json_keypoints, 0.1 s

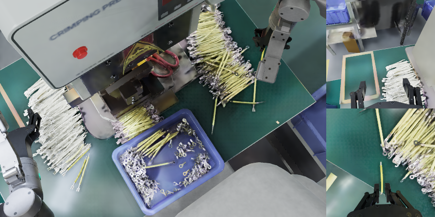R 318 -374 34, -2 3 -100, 76 65 0, 12. L 473 218 146, 82 -14 -55, -16 -99 2, 72. Camera 138 61 1070, 19 -13 -97, -57 -82 0
{"right": {"points": [321.1, -377.7, 153.7, 306.4, -384.6, 33.7, 330.5, -363.8, 33.8]}, "left": {"points": [374.6, 235.1, 212.5, 465.9, 172.3, 147.3, 480.5, 263.5, 145.3]}}

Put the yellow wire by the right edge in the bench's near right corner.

{"right": {"points": [318.3, -374.3, 150.4, 303.9, -380.6, 30.4, 327.3, -360.5, 30.5]}}
